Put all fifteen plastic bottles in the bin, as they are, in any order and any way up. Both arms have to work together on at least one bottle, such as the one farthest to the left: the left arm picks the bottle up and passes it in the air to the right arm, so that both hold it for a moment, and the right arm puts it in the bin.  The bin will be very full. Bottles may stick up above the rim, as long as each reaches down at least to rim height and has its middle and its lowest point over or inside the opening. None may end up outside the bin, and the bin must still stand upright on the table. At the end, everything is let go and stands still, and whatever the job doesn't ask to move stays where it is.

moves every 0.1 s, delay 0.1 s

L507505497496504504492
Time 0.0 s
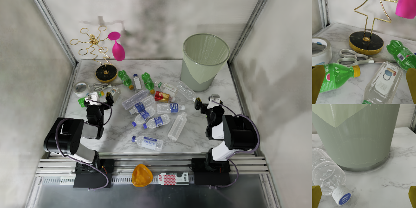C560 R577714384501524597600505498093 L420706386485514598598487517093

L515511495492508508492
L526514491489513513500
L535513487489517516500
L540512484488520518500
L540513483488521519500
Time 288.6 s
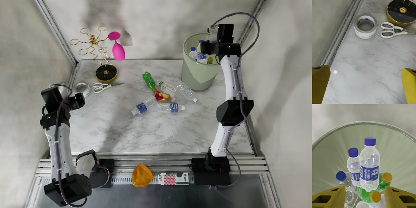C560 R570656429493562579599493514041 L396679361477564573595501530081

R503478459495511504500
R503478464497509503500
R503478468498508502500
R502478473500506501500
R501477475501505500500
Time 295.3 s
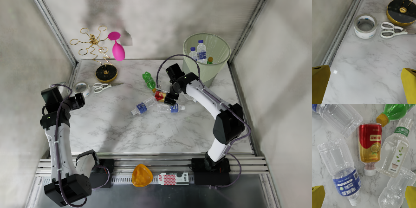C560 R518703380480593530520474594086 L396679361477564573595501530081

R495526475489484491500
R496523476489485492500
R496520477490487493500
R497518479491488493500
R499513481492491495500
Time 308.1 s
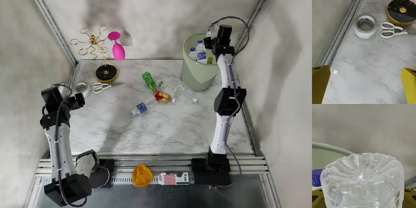C560 R584664457506542591593465510061 L396679361477564573595501530081

R500506501
R500505501
R500505501
R500505501
R500505501
R500505501
R500505501499500500514
R500505501499500500514
R500505501499500500511
R500505501
R500505501
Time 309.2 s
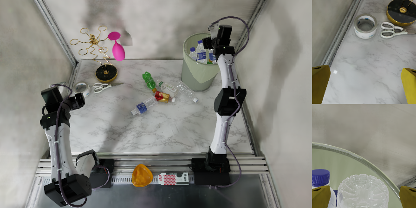C560 R584664457506542591593465510073 L396679361477564573595501530081

R499504501
R499500491497501501500
R498496481496501502500
R496490468493502504500
R493483455492504507500
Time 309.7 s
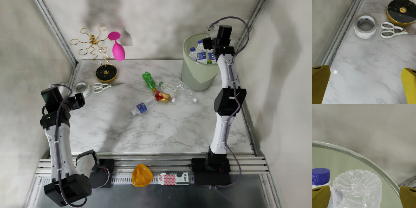C560 R584665456506544590593465511073 L396679361477564573595501530081

R491472447492505508500
R489467444493506510500
R485471444492506511500
R483482445489506512500
R483491445487507513500
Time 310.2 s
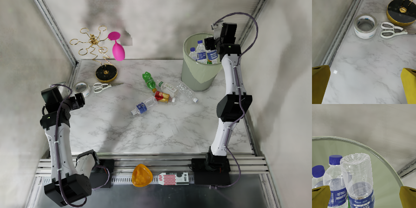C560 R580654440506550586597475508073 L396679361477564573595501530081

R483494444486508513500
R484489445488508513500
R485484447490508512500
R488480452492507511500
R490481457494507509500
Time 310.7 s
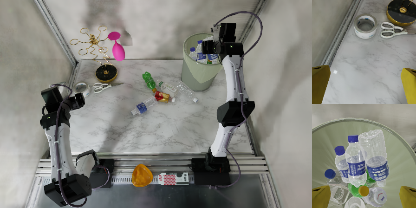C560 R575653427503562578599488505073 L396679361477564573595501530081

R492486461494506508500
R493489465495505507500
R495489471496504505500
R495487474498503504500
R494485476499503504500
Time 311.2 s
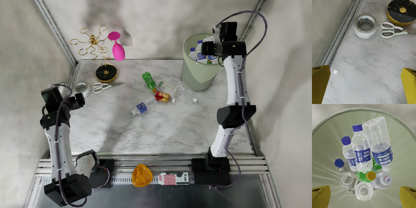C560 R573651419502567574600496501073 L396679361477564573595501530081

R494485476499503504500
R494483475500503504500
R495483475500503504500
R495484476500502503500
R496486479
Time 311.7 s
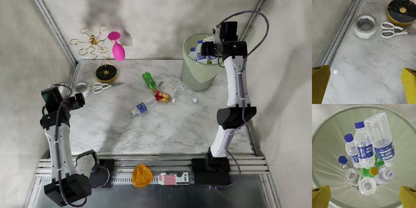C560 R572650416501569573600499499073 L396679361477564573595501530081

R497487482
R497487484
R497487484
R497488485
R498490487
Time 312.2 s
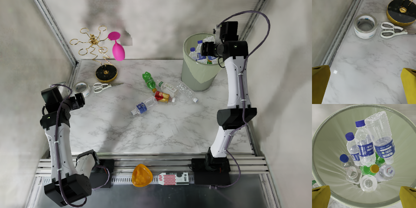C560 R571649414501569572600500499073 L396679361477564573595501530081

R500493491
R501499496
R501504500
R501504502
R500504502
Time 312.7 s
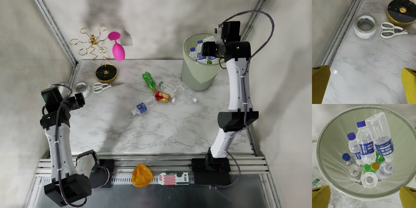C560 R571646411501568573600501498073 L396679361477564573595501530081

R500503502
R500503502
R500503502
R500503502
R500503502
R500503502
R490505500498495499481
R481508498498489498481
R468512495496482497489
R459516491495477496500
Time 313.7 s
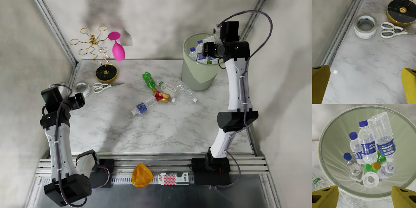C560 R567648411499570572600499503055 L396679361477564573595501530081

R465510491497480497500
R463511488496478497500
R462509486497477496500
R466506486498480497500
R463511483496478497500
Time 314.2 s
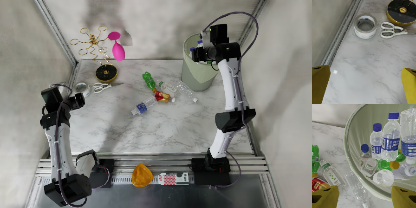C560 R553653409486574566596495526055 L396679361477564573595501530081

R462512482496477496500
R468510483497480497500
R465514483496478496500
R464516482495477496500
R470512485496480497500
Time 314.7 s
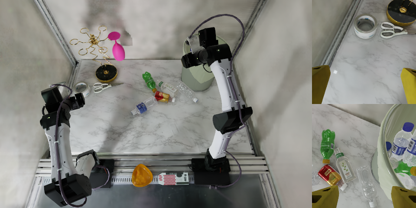C560 R542657405477577560589492544055 L396679361477564573595501530081

R467519485495478496500
R465526486494477494500
R470526488494480495500
R466533488492478494500
R465538488491477492500
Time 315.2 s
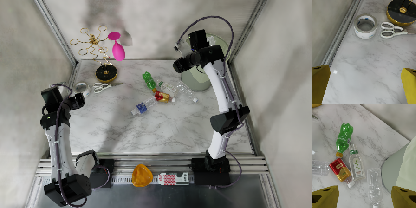C560 R529660400468579552575488565055 L396679361477564573595501530081

R471534490492480493500
R468534487492478493500
R468531486493477493500
R473525488494481494500
R469528487494479493500
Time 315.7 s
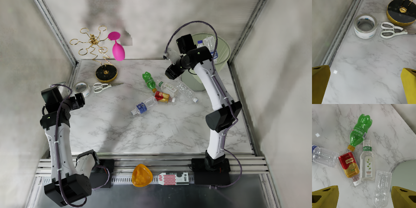C560 R518671396466586539557486581055 L396679361477564573595501530081

R468527485495477493500
R474522487496481495500
R472525485496479494500
R470527485496478493500
R475525487496481494500
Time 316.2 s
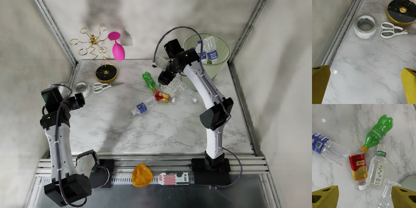C560 R508677392466589531538483591055 L396679361477564573595501530081

R473529485495480493500
R473530483496479493500
R479525486496482494500
R476528483496480493500
R475531483497479492500
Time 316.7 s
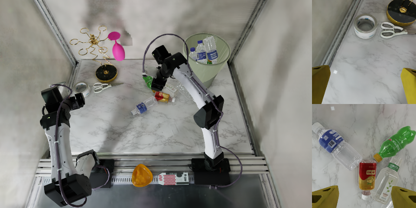C560 R498685388467592523518482597055 L396679361477564573595501530081

R480526485497482493500
R478529483497480492500
R478531483498479492500
R483527486498483493500
R481531482498481492500
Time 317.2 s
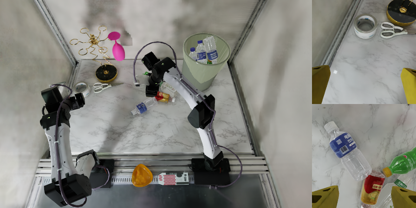C560 R489693382470594516495482598055 L396679361477564573595501530081

R479534481498479491500
R483531485498482492500
R481534484498481492500
R482532484499480492500
R484527486500482493500
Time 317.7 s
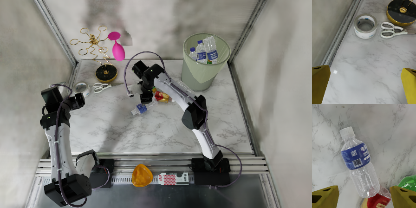C560 R481702376475596509473484595055 L396679361477564573595501530081

R484526486500483494500
R487524488499485495500
R489522491499487495500
R490521493499488496500
R492519493499489496500
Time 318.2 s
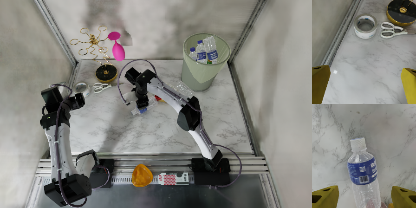C560 R475708371479597507457484589055 L396679361477564573595501530081

R494517493499491496500
R494516494499492497500
R494517494499493497500
R494517495498493497500
R494518495498493497500
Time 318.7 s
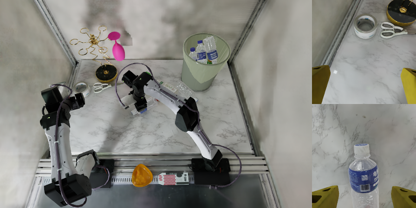C560 R473710368480598506450484585055 L396679361477564573595501530081

R496517497498494497500
R498514497498495497500
R499511498498496498500
R499510498498497498500
R500511497498497498500
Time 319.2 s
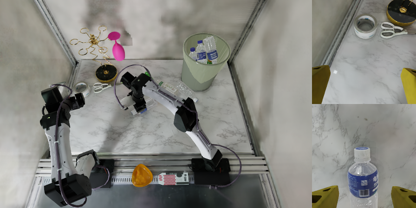C560 R472712368481598506447485583055 L396679361477564573595501530081

R500511497497497498500
R500510497497498498500
R500508497498498499500
R500503498
R500499497
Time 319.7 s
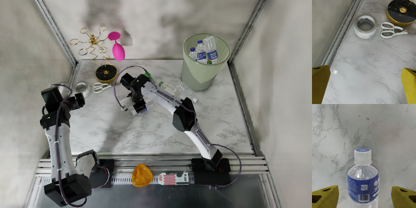C560 R471715368482598505445486582055 L396679361477564573595501530081

R500499497
R500499497
R500499498
R500499498
R500499498
hold
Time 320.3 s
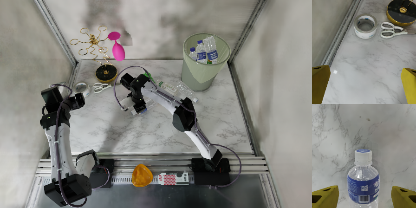C560 R471715368482598504444487582055 L396679361477564573595501530081

R500498499
R500498500
R500497500
R500496500
R500496500
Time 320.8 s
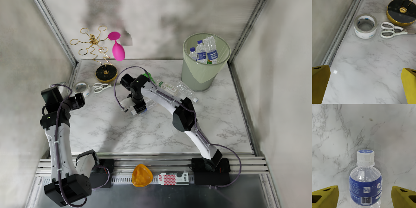C560 R471716367483598503444488582055 L396679361477564573595501530081

R496511501
R493523501500501501500
R490531502
R488524504502502502500
R487522505502502503500
R489523505502503502500
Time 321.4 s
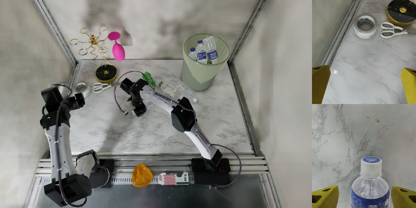C560 R470724366483599503443488581055 L396679361477564573595501530081

R492526505501503501500
R493525505500503500500
R493523505500503500500
R495524504499503499500
R496528502499503498500
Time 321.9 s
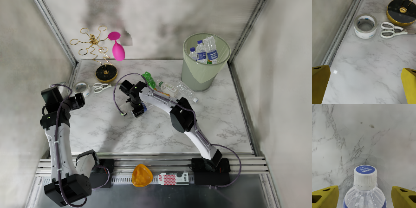C560 R468727367481598505444485581055 L396679361477564573595501530081

R497529501498503498500
R498530501498503497500
R498528501498503498500
R499525501498503498500
R500522501499503498500
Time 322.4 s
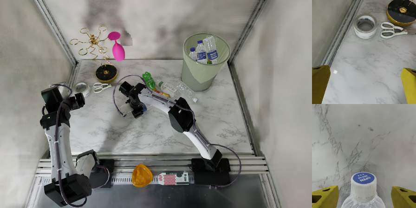C560 R467730367480598505444485581055 L396679361477564573595501530081

R500519501499503498500
R500519501498503497500
R500517501498503497500
R500515502499502498500
R499506502
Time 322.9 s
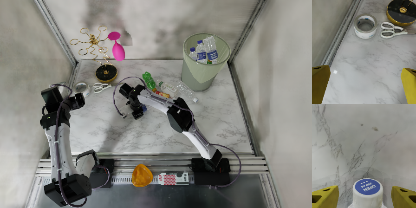C560 R467735367482598503445488582055 L396679361477564573595501530081

R498497503
R498495503
R499496503
R499496502
R499496502
R500496502
R500496502
R500496502
R500496502
R499496501
R499496501
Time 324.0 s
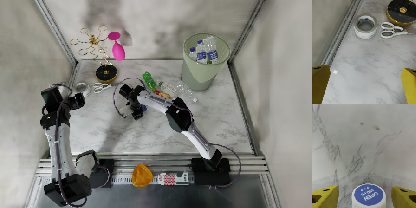C560 R467736367483598503446488583055 L396679361477564573595501530081

R500497501
R500498500
hold
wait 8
R500499500500500500466
R500499500500500500466
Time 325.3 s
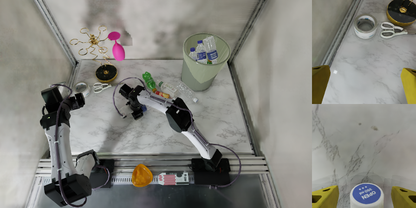C560 R467736368483598504446487583040 L396679361477564573595501530081

R500499500500500500482
R501499500500500500494
R500499500500500500494
R501499500500500500494
R507488495498500497504
R514477490495500494500
R512455492496502496500
R512440494496503498500
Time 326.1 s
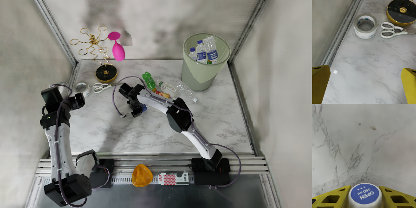C560 R467732368483598504446487583028 L396679361477564573595501530081

R516433503498507504500
R521432510499512508500
R530437515498516511500
R532435524499519515500
R533436526500520517500
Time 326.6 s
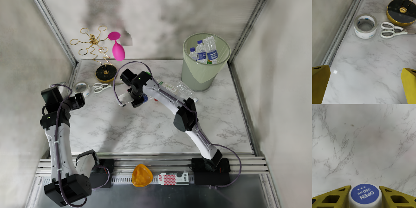C560 R471702374471595512458475587028 L396679361477564573595501530081

R534442523499520517500
R533450520498519517500
R530453522499519519500
R529453524500519520500
R528450526502519521500
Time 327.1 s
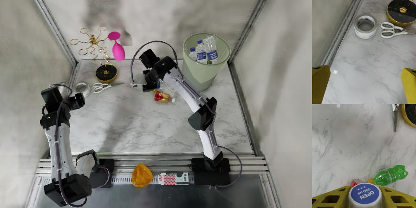C560 R485680382459588524483467593028 L396679361477564573595501530081

R528448527504519522500
R528448527505518523500
R529448528506518523500
R528447530507518523500
R529447531507518523500
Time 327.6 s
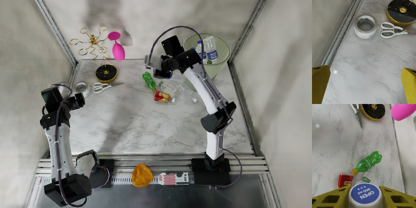C560 R500660391449575542515460590028 L396679361477564573595501530081

R530446531508517523500
R531444531509517523500
R533438532512517523500
R534432532514517523500
R535429532515517523500
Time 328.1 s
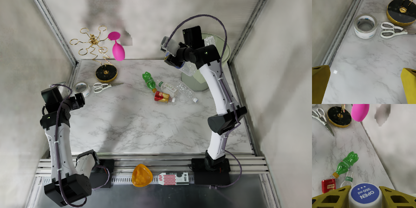C560 R515644402448561560544459580028 L396679361477564573595501530081

R538432536516516523500
R539438540516516523500
R535455543513513520500
R530468545511511518500
R525480548509509517500
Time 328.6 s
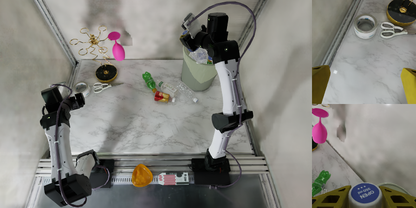C560 R533621412453537580570460559028 L396679361477564573595501530081

R516492542506506513500
R517497544505506512500
R520498545505506512500
R526499548506508513500
R523501542505506511500
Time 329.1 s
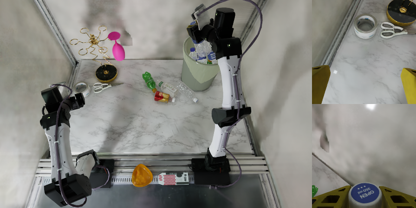C560 R542619424459529586580467549028 L396679361477564573595501530081

R520509542503506512500
R518516544501506513500
R521521548500508514500
R517522542499506512500
R517528542498507512500
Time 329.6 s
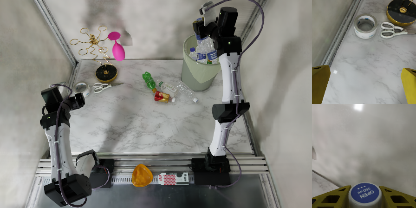C560 R550623434464525590588477541028 L396679361477564573595501530081

R517529540498508512500
R519533543498509513500
R517532539498508511500
R515542540495509511500
R514546538494509512500
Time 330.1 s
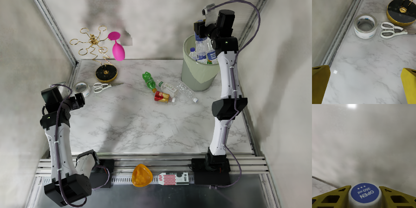C560 R553631442468526591593490536028 L396679361477564573595501530081

R513550539493510513500
R512541534495508510500
R509542531494508509500
R507540527494507507500
R506539524494507507500
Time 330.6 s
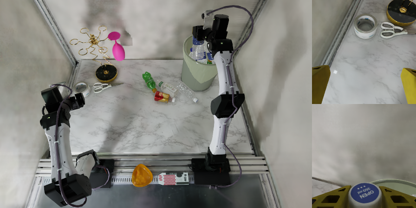C560 R555642448471532590596503529028 L396679361477564573595501530081

R505540523494506506500
R504540522494505505500
R504535521496504504500
R503534519496503503500
R502533518497502502500
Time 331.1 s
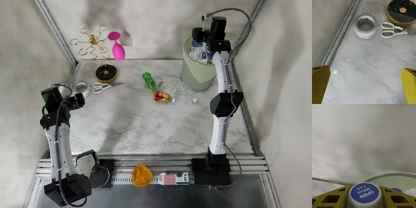C560 R556648450474536590597509524028 L396679361477564573595501530081

R502532517498502502500
R503533517498502501500
R502528516
R502518515501502501500
R502512514
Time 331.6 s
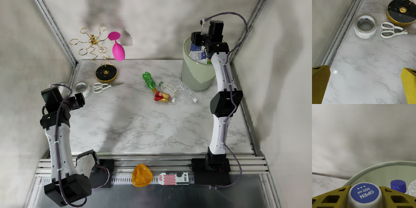C560 R556656451474542587597511523028 L396679361477564573595501530081

R502509513503501501500
R502509513503501501500
R502509513503501501500
R502509513
R502508513502501501500
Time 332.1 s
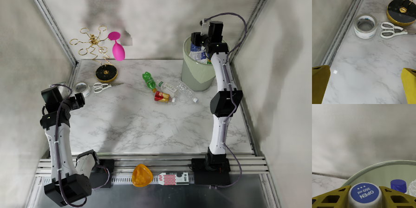C560 R556657452474541587597511523028 L396679361477564573595501530081

R502509512
R502510510
R502507508
R502502504
R501499502
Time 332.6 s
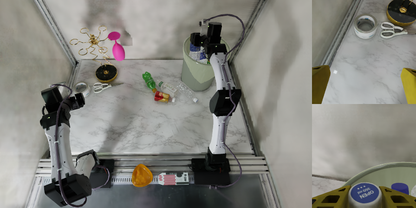C560 R556659455474540588597511523028 L396679361477564573595501530081

R501497500
R500497500
R500497500
R500498500
R501497500
R501497499
R500497499
hold
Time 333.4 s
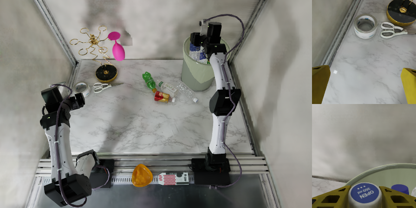C560 R556659455475540588597511523028 L396679361477564573595501530081

hold
R500499499500500500514
R500500499500500500514
R500500499500500500510
hold
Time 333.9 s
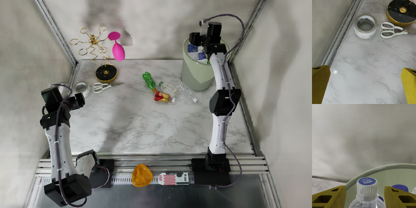C560 R556659455475540588597511523040 L396679361477564573595501530081

hold
hold
R503496490499500500500
R505492481497501500500
R509487468495502499500
